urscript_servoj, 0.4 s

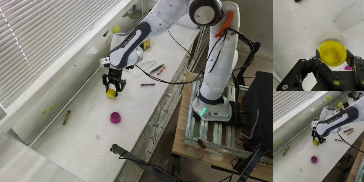R joints -16 14 22 -135 37 151 -103, 525 111 34, 9 39 -91, -97 22 0, 58. Camera 196 800 1004, 16 -60 -78, -96 -27 1
servoj([-0.2712, 0.2381, 0.3868, -2.3575, 0.6486, 2.6400, -1.7980])
rq_move(88)

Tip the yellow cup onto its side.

servoj([-0.2729, 0.2440, 0.3875, -2.3571, 0.6494, 2.6508, -1.7998])
rq_move(203)
